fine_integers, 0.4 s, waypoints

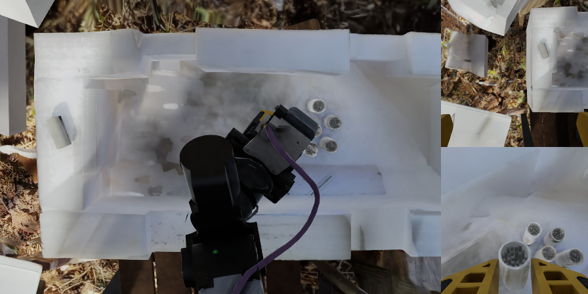R 395 -173 113, 58 -48 -66, -60 -80 5, 20. L 275 200 389, 48 2 -88, 1 -100 -1, 93. Camera 442 -113 869, -10 3 -99, 0 -100 -3
39462,-17252,11323,24846,-8011,10969,1963,27495,20040,38908,-30274,-117,-7741,9300

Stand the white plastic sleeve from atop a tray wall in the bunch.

40223,-17861,11291,19782,-11370,12459,768,27484,20053,38916,-30272,-122,-7746,9300
